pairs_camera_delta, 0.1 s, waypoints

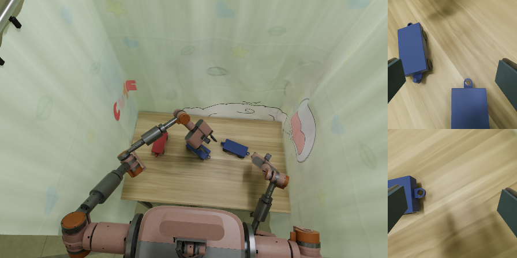R 395 174 1316, 20 -12 97, 81 58 -10, 78. L 93 97 1299, 59 59 55, -61 77 -18, 78. Camera 1399, 1 -43 -90

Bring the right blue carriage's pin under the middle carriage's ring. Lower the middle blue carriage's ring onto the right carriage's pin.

R: position x=-25 y=-23 z=+20 rotation rx=-7.1 ry=-2.1 rz=+12.9 | L: position x=-4 y=+29 z=+46 rotation rx=+3.2 ry=-7.0 rz=+2.7
